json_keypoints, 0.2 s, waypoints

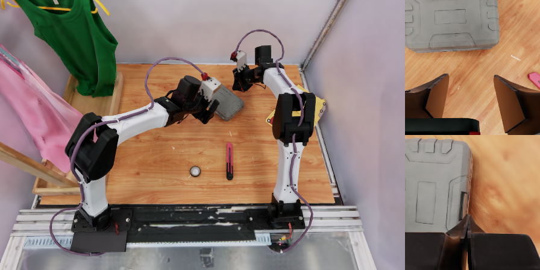R 550 -192 69, 44 59 -67, 75 -65 -8, 0. L 398 -64 116, 54 -60 -59, -75 -66 -1, 66. Camera -101 -30 844, 47 -2 -88, -1 -100 2
{"right": {"points": [496.9, -263.6, 150.3, 542.1, -185.8, 70.2, 557.2, -198.9, 68.6]}, "left": {"points": [333.4, 8.0, 186.6, 366.3, -92.4, 115.3, 430.5, -35.6, 116.5]}}

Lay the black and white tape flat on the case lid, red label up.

{"right": {"points": [507.1, -281.4, 155.9, 558.7, -207.2, 76.3, 573.6, -220.5, 76.2]}, "left": {"points": [294.7, 16.8, 177.9, 312.5, -68.6, 85.0, 378.6, -13.6, 86.9]}}
